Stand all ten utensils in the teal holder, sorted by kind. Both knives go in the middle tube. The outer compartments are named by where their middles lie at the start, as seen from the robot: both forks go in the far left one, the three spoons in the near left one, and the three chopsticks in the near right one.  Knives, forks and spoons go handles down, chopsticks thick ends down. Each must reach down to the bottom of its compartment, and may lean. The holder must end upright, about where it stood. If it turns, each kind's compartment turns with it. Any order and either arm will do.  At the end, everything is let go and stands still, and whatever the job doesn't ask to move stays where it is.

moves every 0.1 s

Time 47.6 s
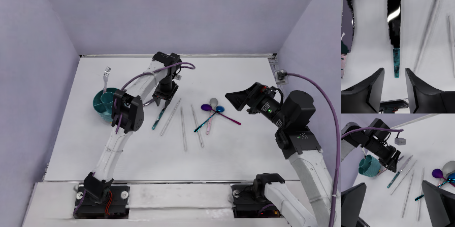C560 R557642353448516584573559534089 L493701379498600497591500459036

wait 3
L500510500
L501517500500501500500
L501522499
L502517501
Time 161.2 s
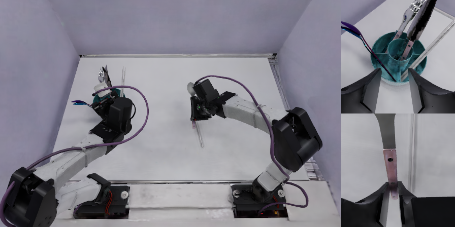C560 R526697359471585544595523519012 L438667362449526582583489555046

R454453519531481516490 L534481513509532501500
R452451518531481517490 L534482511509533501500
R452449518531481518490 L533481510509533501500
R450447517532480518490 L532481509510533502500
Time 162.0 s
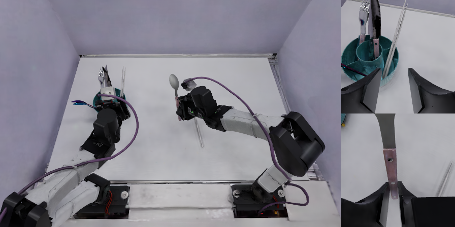C560 R508688365442554561580523556012 L449665363492519598599489510046

R446445513532479519490 L535478503512534502500
R445451511531479518490 L536477502512535503500
R445454509530478517490 L536476501513535502500
R443454508531478517490 L537475499513535503500
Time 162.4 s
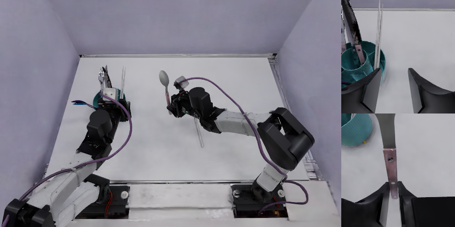C560 R497685369428536559568518571012 L455665363515516598599490486046

R441451508532478518490 L537474498514535503500
R441450510531480519490 L539474498514536503500
R451445508526484517490 L533477498513529502500
R453442509526486517490 L533477499513529502500
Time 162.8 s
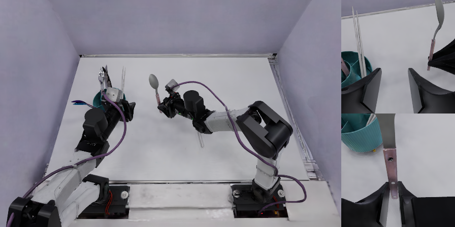C560 R487687371418523553556511582012 L461664363537514592593492464046

R461442506523488516490 L537473504514528502500
R463446506521489515490 L540471510515528502500
R471454502516491512490 L539470518515522501500
R476456500513493510490 L535461523517517500500
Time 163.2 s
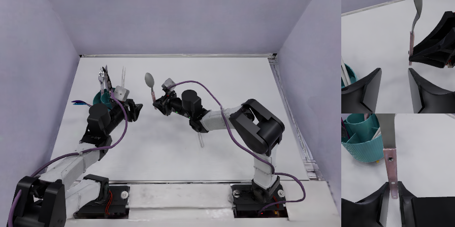C560 R482684374415515550552506586012 L469668365551517584586492449046

R479454499512494510490 L530456523518512499500
R480454499512494510490 L524456517518510499500
R481456498511494509490 L520460515516509499500
R481457499511494509490 L516464514515507499500
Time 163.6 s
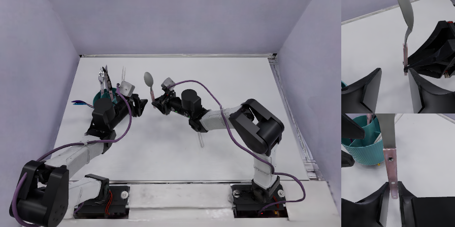C560 R480681374414511549550505587012 L473666369555514582583494445046

R483461499510495508490 L517465515514507499500
R490472499507497506490 L517466515513506499500
R496486499504499503490 L516466514513506499500
R501495500 L514466515514505498500
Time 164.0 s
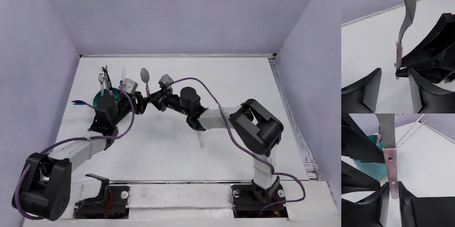C560 R477674374412502547547501588012 L476666371557514581582494444046

R501497500 L514467515513505498500
R500497498 L513467514513505498500
R499497496 L512466512513505499500
R497498494 L510466509513505498500
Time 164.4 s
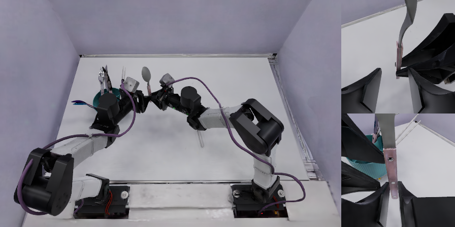C560 R478674375413502549549500587012 L477666373557513581582494444046

R497498493 L510466509513505498500
R497498493 L510466509513505498500
R497498494 L510466509513505498500
R497498493499497500490 L510467508513505498500
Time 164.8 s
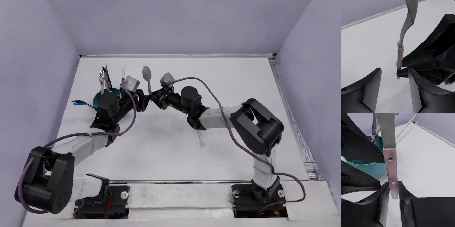C560 R478673376413502550550500587012 L477665374557513581582495443046

R496499492499496500490 L508469506512504498500
R494502490498496500490 L506472504511503498500
R493505489498495499490 L505476503510502498500
R493506489498495499490 L505477503509502498500
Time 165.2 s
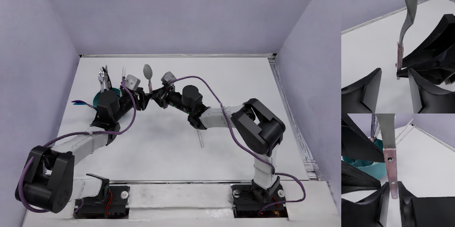C560 R479672377414500551551499586012 L478663375558511580581497442046

R493506489498495499490 L505477503509502497500
R493506489498495499490 L505477503509502497500
R493506488498495499490 L505477503509502497500
R493507488498495499490 L505478502509502497500
R493507488498495499490 L505478502509502497500
R493507488497495499490 L505478502509502497500
R493508488497495498490 L504478502508502497500
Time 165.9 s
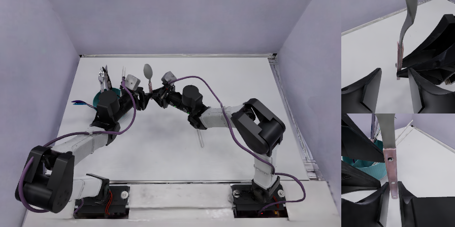C560 R479671377414500551551499586012 L478663375558511580581497442046

R493508488497495498490 L504479502508502497500
R493508488497495498490 L504479502508502497500
R493508488497495498490 L504479502508502497500
R493508488497495498490 L504479502508502497500
R493508488497495498490 L505479502508502497500
R493508488497495498490 L504479502508502497500
R493508488497495498490 L504479502508502497500
R493509488497495498490 L504480502508502497500
R493509488497495498490 L504480502508502497500
R493509488497495498490 L504480502508502497500
R493509488497495498490 L504480502508502497500
R493509488497495498490 L504480502508502498500
R493509488497495498490 L504480502507502498500
R492509488497495498490 L504480502507502497500
R493510488497495498490 L504481502507502497500
R493509488497495498490 L504481502507501497500
R492509488497495498490 L504481502507502497500
R492509488497495498490 L504481502507501497460
R493509488497495498490 L504481502507502497460
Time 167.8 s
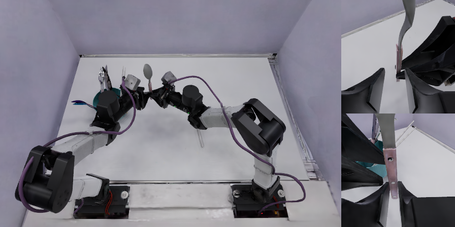C560 R478671376413499549549499587012 L479661375560508580580498440022

R493509489497496498490 L503482502507501498466
R501510499497500498490 L497490503504499498492
R501510499497500498490 L497491503503499498492
R501510499497500498490 L498491502503499498492
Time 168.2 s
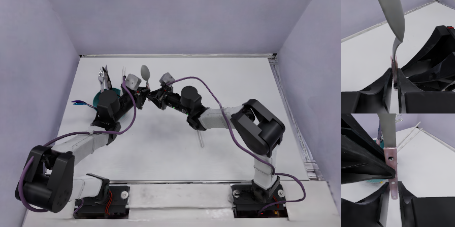C560 R477671375412499548548499588012 L480660375561507579579499439009

R501509499497499498490 L498491502503499498492
R501509499497499498490 L499491502503499499492
R500509499497499498490 L499491501503500499492
R500509498497499498490 L500492501503500499492
R500510498497499498490 L500492501
R500509498497499498490 L500492501
R500509498498499498490 L500493501
R500509498498499498490 L500493501
R500509499 L500493501
R500509499 L500493501
R500508499 L500493501
R500508499 L500493501
R500507498 L500493501
R500507499 L500493501
R500507499 L500493501
R500507499 L500493501
R500507499 L500493501
R500507499 L500493501
R500507499 L500493501
R500507499 L500493501
R500507499 L500493501
R500507499 L500493501
R500507499499500499524 L500493501
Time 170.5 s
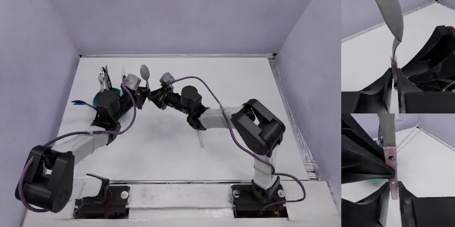C560 R477670375412499548548500588012 L480660375561506579579499439008

R500507499499500499524 L500493501
R500507499499500499522 L500494501
R503499506501504501500 L500507497
R503496507502505501500 L500514496496500502493
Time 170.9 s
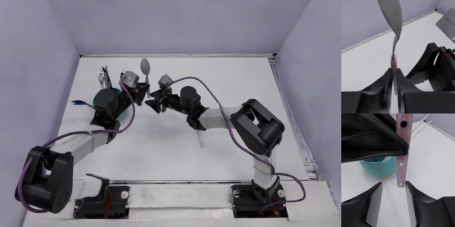C560 R476674372410503543543501590036 L480654376560500580580500440008

R504495507502505501500 L500516496496500502493
R504495507502505501500 L500516496495500502493
R517495501502505501500 L487513500495496502493
R530494495502505501500 L476509502494492501493
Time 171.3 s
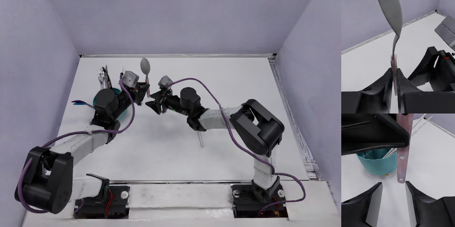C560 R478678370410507543543503590036 L479652376560498580580501440008

R542488491502507502500 L468509502493486500493
R547464497506509506500 L465513500491481500494
R549443507510513509500 L469524498487478499494
R551439512511516509500 L471535496483476499494
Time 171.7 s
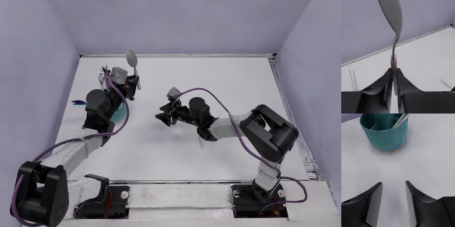C560 R487684361410515542543506590036 L470643377548489587588503452007

R555445517509519507500 L472545495480474499494
R557453517507521505500 L473552494478474499494
R558459518506522503500 L472553494478473499494
R560464517504523502500 L470552495478472499494
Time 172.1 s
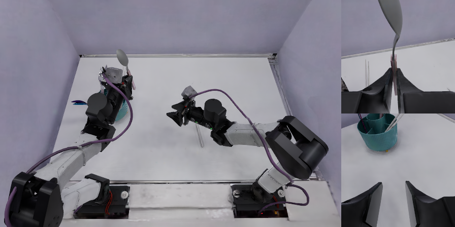C560 R501674358415512551552505585036 L463641376525490596597495475007

R561468516503523501500 L470552494478472500494
R562470515503523500500 L469550493479472500494
R562472513502523500500 L469547493480472500494
R562474512502523499500 L469543492481472500494
